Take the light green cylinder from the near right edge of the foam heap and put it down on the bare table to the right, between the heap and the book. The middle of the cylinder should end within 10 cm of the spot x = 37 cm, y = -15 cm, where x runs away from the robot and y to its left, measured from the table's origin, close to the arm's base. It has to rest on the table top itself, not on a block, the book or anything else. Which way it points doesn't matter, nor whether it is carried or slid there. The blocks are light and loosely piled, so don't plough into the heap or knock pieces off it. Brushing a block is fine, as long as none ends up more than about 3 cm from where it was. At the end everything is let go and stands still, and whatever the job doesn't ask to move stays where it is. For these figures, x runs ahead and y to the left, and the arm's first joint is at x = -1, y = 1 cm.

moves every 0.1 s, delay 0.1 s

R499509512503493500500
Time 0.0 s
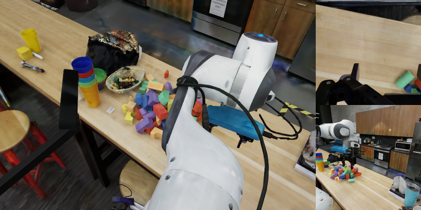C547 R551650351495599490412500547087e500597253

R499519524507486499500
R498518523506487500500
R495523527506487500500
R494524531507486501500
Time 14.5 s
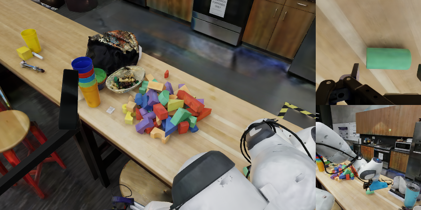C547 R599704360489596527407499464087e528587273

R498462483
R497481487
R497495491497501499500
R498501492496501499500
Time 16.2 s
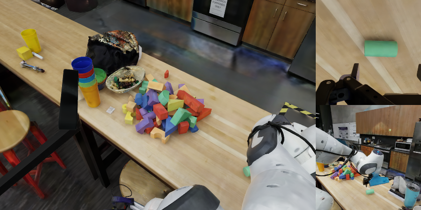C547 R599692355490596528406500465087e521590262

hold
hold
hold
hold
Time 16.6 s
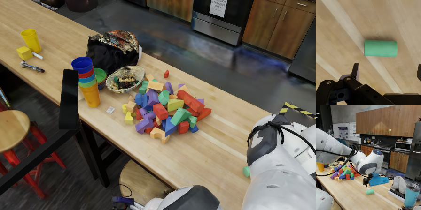C547 R599691355490596528406500465087e521590261

hold
hold
hold
hold
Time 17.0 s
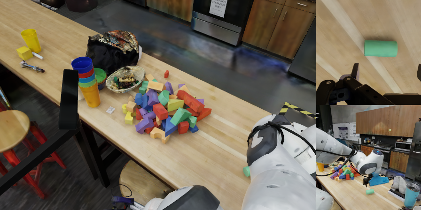C547 R599691355490596528406500465087e521590261

hold
hold
hold
hold
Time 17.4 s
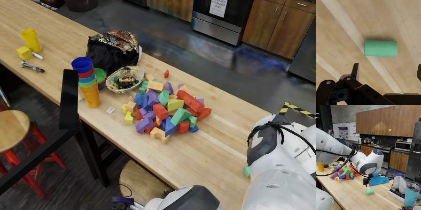C547 R599691355490596528406500465087e521590261

done
